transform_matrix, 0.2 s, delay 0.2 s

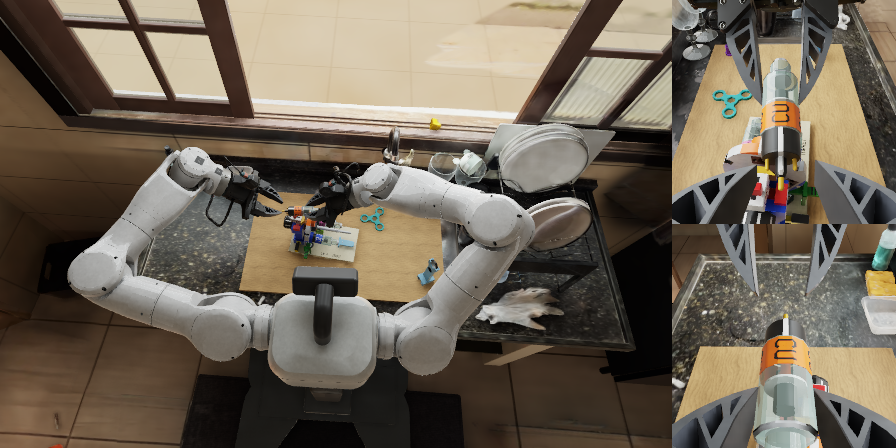R 368 71 248, -1 81 -59, 100 0 -2, 29. L 366 160 270, -1 -79 -61, -100 1 0, 43. Camera -178 -25 1209, 47 2 -88, 6 -100 1
right matrix: 0.022 1.000 -0.010 0.368 0.586 -0.005 0.810 0.071 0.810 -0.023 -0.586 0.248; gripper: 0.029
left matrix: -0.005 -1.000 -0.008 0.366 -0.612 0.009 -0.790 0.160 0.790 0.001 -0.612 0.270; gripper: 0.043

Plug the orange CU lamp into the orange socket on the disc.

right matrix: 0.034 0.999 0.013 0.370 0.561 -0.030 0.827 0.048 0.827 -0.021 -0.562 0.252; gripper: 0.000
left matrix: -0.002 -1.000 -0.007 0.366 -0.614 0.007 -0.789 0.161 0.789 0.003 -0.614 0.269
